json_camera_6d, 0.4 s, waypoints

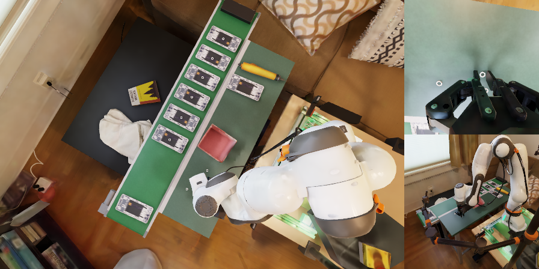R 11 251 1082, 0 9 100, -40 91 -8, 22. Camera 1407, 0 -10 -100
{"arm": {"position": [0.011, 0.251, 1.082], "rotation": [0.918, 0.394, -0.039, -0.396, 0.915, -0.079], "gripper": 0.022}}

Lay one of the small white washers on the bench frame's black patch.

{"arm": {"position": [0.008, 0.253, 1.091], "rotation": [0.917, 0.397, -0.037, -0.399, 0.913, -0.085], "gripper": 0.022}}
